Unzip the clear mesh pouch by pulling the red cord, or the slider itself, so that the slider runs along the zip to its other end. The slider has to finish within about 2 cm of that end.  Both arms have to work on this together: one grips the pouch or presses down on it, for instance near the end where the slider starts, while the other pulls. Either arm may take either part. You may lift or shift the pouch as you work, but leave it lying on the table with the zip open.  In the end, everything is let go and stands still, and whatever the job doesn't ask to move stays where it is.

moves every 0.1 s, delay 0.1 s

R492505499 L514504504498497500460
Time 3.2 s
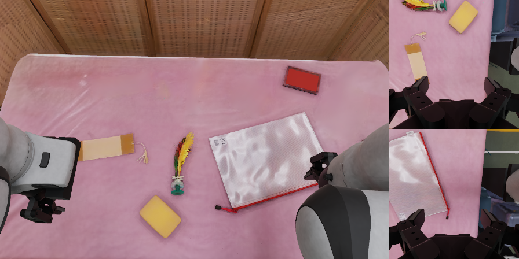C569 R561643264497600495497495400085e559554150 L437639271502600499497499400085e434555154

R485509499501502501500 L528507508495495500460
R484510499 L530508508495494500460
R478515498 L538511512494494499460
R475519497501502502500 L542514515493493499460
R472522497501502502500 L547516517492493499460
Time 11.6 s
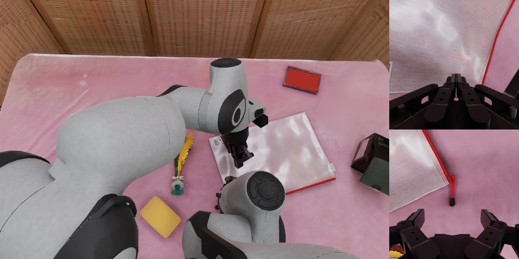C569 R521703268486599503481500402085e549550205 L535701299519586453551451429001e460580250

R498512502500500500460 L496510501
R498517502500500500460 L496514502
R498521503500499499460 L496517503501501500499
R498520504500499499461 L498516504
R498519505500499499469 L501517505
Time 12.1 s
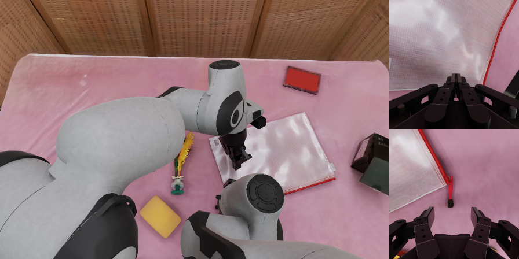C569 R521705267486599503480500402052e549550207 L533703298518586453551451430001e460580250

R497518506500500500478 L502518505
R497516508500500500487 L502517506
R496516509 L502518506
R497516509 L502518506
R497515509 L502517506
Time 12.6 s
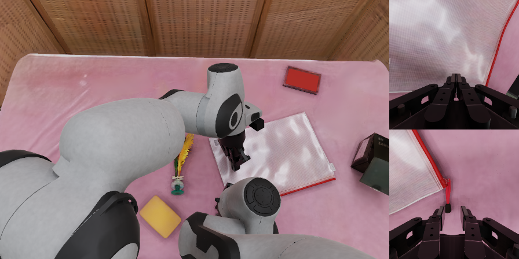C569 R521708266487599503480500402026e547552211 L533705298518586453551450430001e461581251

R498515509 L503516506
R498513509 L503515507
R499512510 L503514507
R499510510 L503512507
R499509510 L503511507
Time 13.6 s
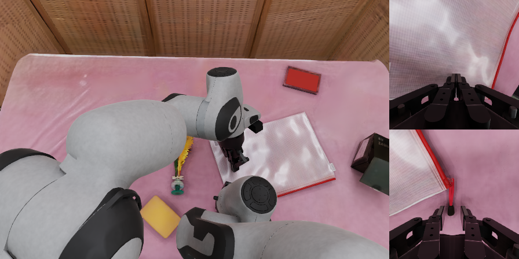C569 R520712268487599503480500402026e546554216 L533709298519586453551451429001e461583252

L502501504
L501499503
R500498499 L500498501
R500497499 L499498500
R500497499 L499498499
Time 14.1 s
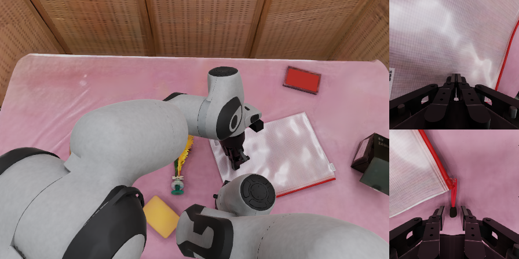C569 R520713269487599502480499402026e546555219 L534710300519587454550451428001e462584253

R501497499 L499499498
R501497499 L499499498
R501497499 L499499498
R501497499 L499499498
R501497499 L499499498
R501498498 L499499498
R501499498
R501499497
R501500497
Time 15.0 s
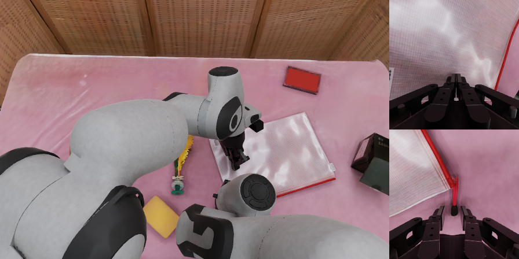C569 R520713269486599503480500402026e546555218 L534710299518587454550451428001e462584253

R501500497
R500500498
hold
hold
hold
R499501500500500500475 L499503500
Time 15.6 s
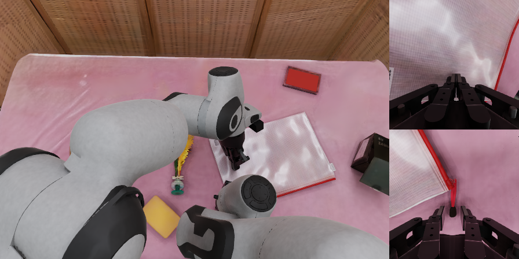C569 R521712269487599503480500402026e546555218 L534710299518587454550451428001e462584253

R499502500500500500475 L499507500
R499502500500500500477 L500511500
R499502500500500500486 L500515499
R499499497500494503491 L501516499
R499497495501489507491 L502515501
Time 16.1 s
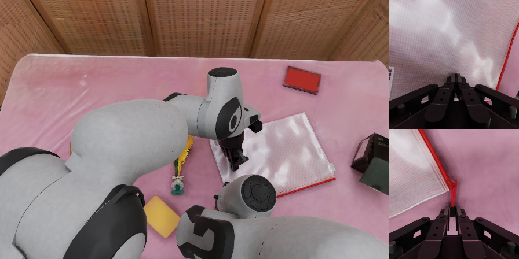C569 R521712269486599503480500402009e547555218 L533711299518586453550451429001e462585253

R500494492501482509491 L502513502
R501493491501477511491 L502512503
R502494490500474509491 L502512503
R502495489499472507491 L502512503
R503496489500471504491 L502512503
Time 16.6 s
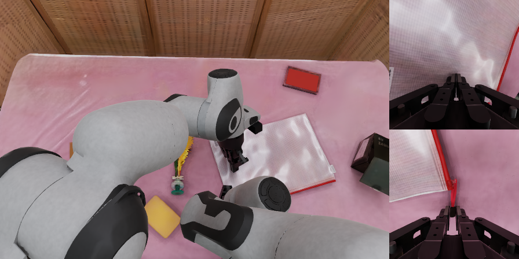C569 R520711265477597499504500400009e551554217 L533712298518586453550451429001e462585253

R504497489500470502491 L502512503
R505497489500470501491 L502511503
R505497489500470500491 L502511503
R507497489500470500491 L502511503
R508497489500469500491 L502511503
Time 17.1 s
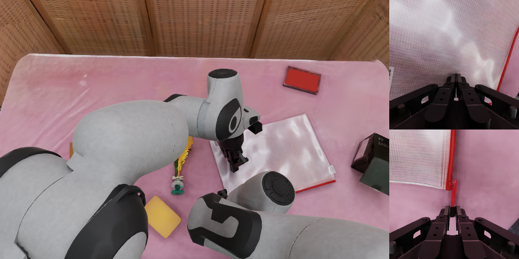C569 R522711261477597490539500408009e552553215 L533712298518586453550451429001e462585253

R509497490500469501491 L502511503
R510497490499469501491 L502511503
R511497491499469500491 L502511503
R512497492499469500491 L502511503
R513497492500470500491 L502511503
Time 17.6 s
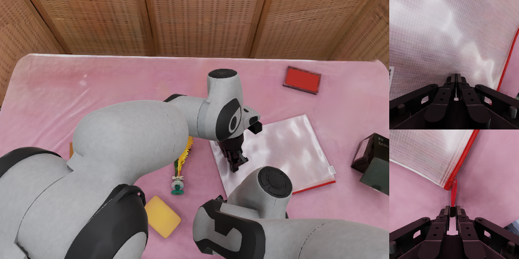C569 R524711257482597482570500428009e553552214 L533712298518586453550451429001e462585253

R513498493500470500491 L502511503
R514498494500469500491 L502511503
R515498494499469500491 L502511503
R515497495499469500491 L502511503
R515497496499469500491 L502511503
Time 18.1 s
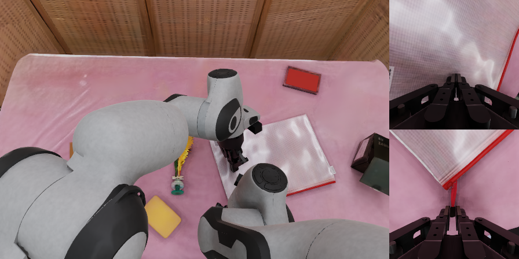C569 R528711255489597477591500458009e554552213 L533712298518586453550451429001e462585253

R516497497499469500491 L502511503
R516497498499469499491 L502511503
R521498501499469499491 L502511503
R526498503498469499491 L502511503
R535498507498470499491 L502511503
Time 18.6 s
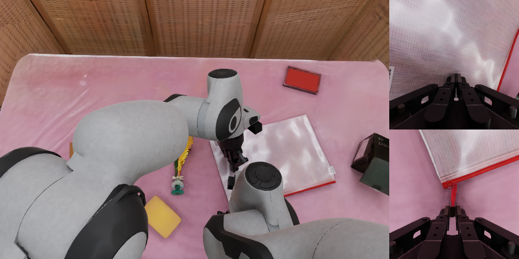C569 R533711254498597476600500494009e555552213 L533712298518586453550451429001e462585253

R544498511498470499491 L502511503
R551499514499472500491 L501511503
R555499517499474500491 L501511504
R549500516499479500491 L501511504
R549499517499482499491 L500511504
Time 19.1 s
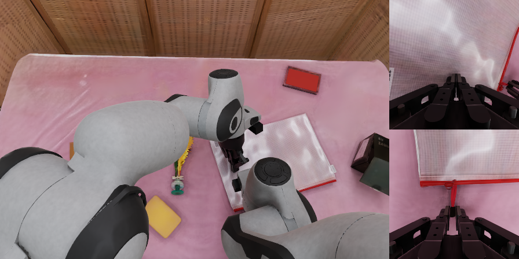C569 R547711257507597476596500529009e558552213 L534712298518586453550451429001e462585253

R549500517499483499491 L500512504
R552500518498483499491 L500512504
R541501515498488499491 L499512504
R543502513498492500491 L499512504
R546502513498495500491 L498513504
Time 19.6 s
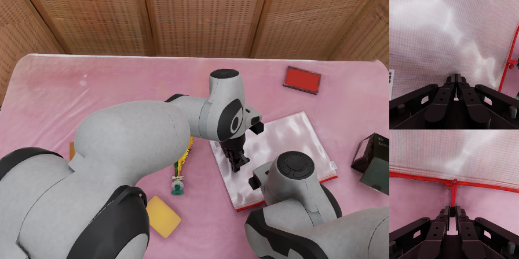C569 R561710262512597479589499546009e562552214 L534712298518586453550451429001e462585253

R548503512498496500491 L498513504
R554503509498500499491 L498513504
R557503505498504499491 L498513504
R549503501498504499491 L498513504
R550503495497506499491 L497513504
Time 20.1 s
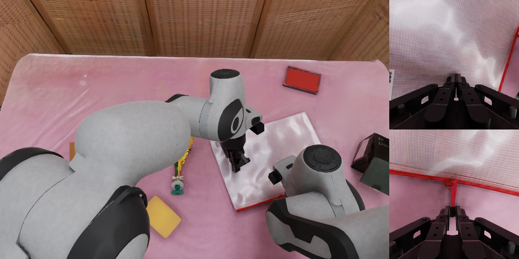C569 R575710266511597479589499546009e566553215 L534712298518586453550451428001e463585253

R552504491497507499491 L496513505
R545504491497506500491 L496513505
R548504488497507500491 L496513505
R551505485497508500491 L496513505
R545505487497507500491 L496513505
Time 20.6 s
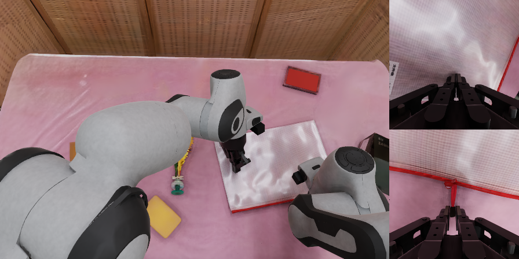C569 R589710264509597478593499537009e570553214 L535712298517586453550451428001e463585253

R544505487498506500491 L496512505
R540506488498505500491 L496512505
R537506489498504500491 L496512506
R532506491498503500491 L496512506
R529506494 L496512506
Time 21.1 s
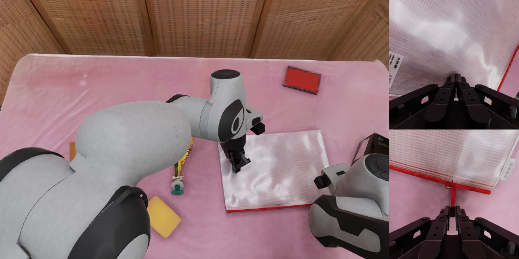C569 R600710259507597477596500529009e574553213 L535712298517586453550451428001e463585253

R527506496 L496512506
R525506497498500500491 L496512506
R523506497 L497512505
R523506497498500500491 L497512505
R520506497 L497512505
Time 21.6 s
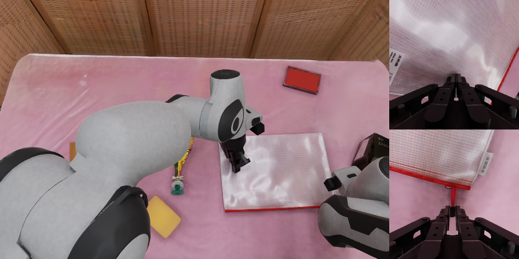C569 R605710258506597476596500526009e575553213 L534712298517586453550451428001e463585253

R520506498 L497512505
R520506499 L497512505
R518506499 L497512505
R516506499 L497511505
R514506499 L497511505
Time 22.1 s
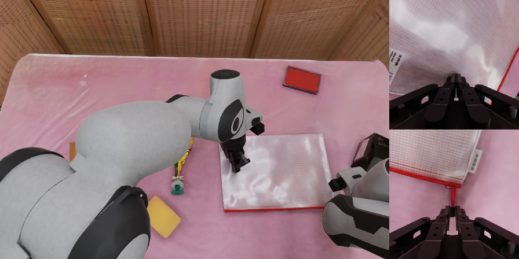C569 R608710257506597476597500526009e576554213 L534712298517586453550451428001e463585253

R513505499 L497511505
R513505499 L497511505
R511505500 L497511505
R508504500 L497511505
R504503500 L497511505
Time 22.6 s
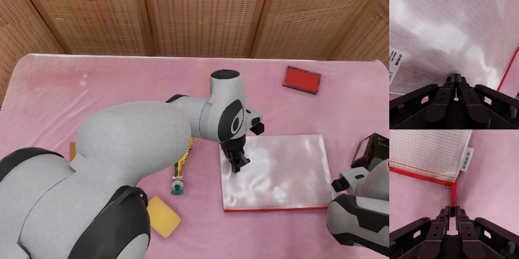C569 R611710257507597475596500527009e578554214 L534712298517586453550451429001e463585253

R500503500 L497511505
R498503500 L497511505
R498503500 L497511505
R498503500500501500521 L497511505
R498503500500501500521 L497511505
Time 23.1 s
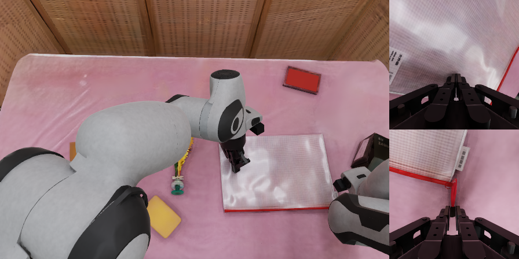C569 R612711257507597475596500527010e578554214 L534712298517586453550451429001e463585253

R498503500500501500520 L497511505
R498501501500501500513 L497511505
R498500502 L497511505
R498498502 L497511505
R498498502 L497511505
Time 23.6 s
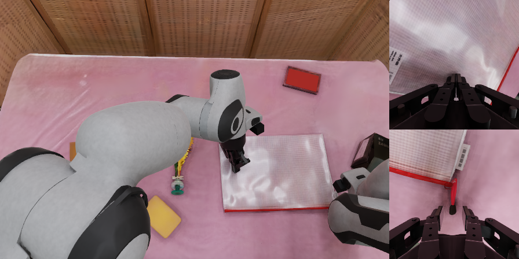C569 R612712256506596474596501527030e579555215 L534712298517586453550451429001e463585253

R497498502 L497511505
R497498501 L497511505
R497498501 L497511505
R497498501 L497511505
R497498501 L497511505
R497487502501500499512 L497498505
R498476503501500499512 L498485505
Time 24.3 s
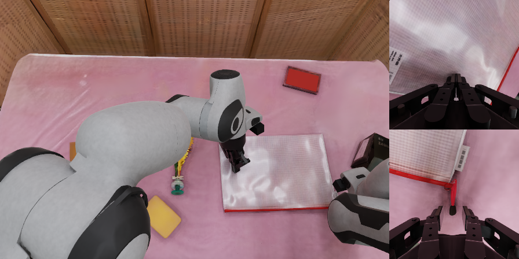C569 R612712257506596474596501526032e578555214 L534712298517586453550451429001e463585253

R497458504501500500510 L497468505
R496444504 L498451504
R495438503 L498442502
R495437503 L498438499
R495455500 L499454497
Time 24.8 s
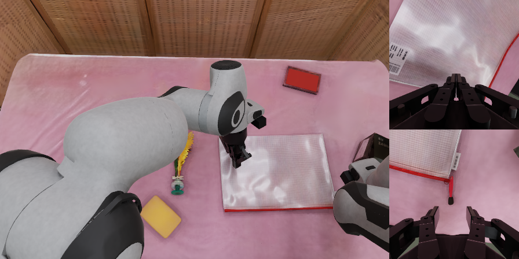C569 R612698260508597475597499525043e572550206 L534703300517587454550452428001e461581251

R495473498 L499471495
R494489496 L499486493
R494499495499498503500 L499495492
R495502495 L499497492497499499499
R497502496 L500496493
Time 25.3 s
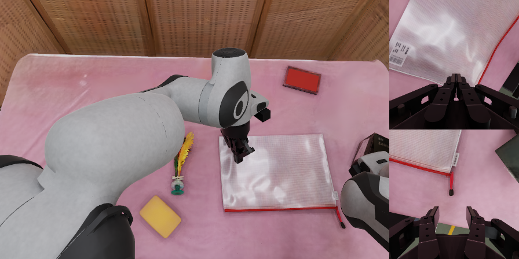C569 R611689260508597476597499526043e567548198 L534694301517588455550453427001e460577248

R498501498 L500495496
L501495498
L500496499
L500497499
hold
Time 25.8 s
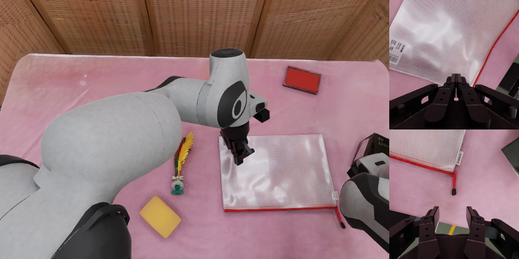C569 R610689260507597475596500527043e567548198 L534693299518586453550451429001e459576248

hold
hold
hold
hold
hold
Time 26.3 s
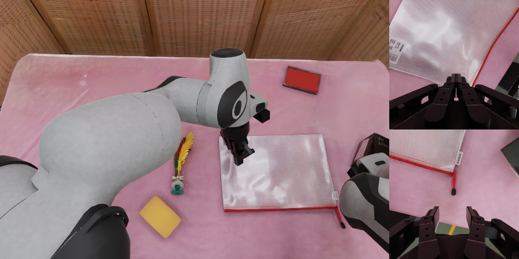C569 R610689260507597475596500527043e567548198 L534693299518586453550451429001e459576247

hold
hold
hold
hold
hold
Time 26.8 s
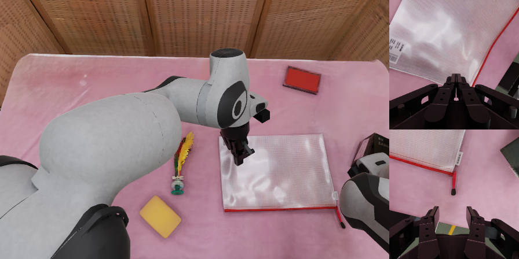C569 R610689260507597475596500527043e567548198 L534693299518586453550451429001e459576247

hold
hold
hold
hold
hold
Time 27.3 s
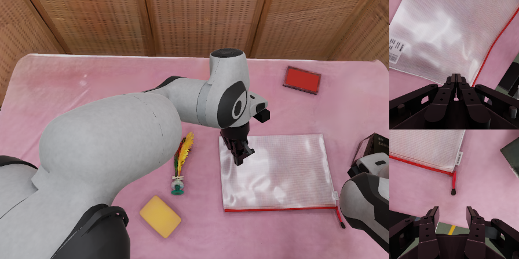C569 R610689260507597475596500527043e567548198 L534693299518586453550451429001e459576247

done
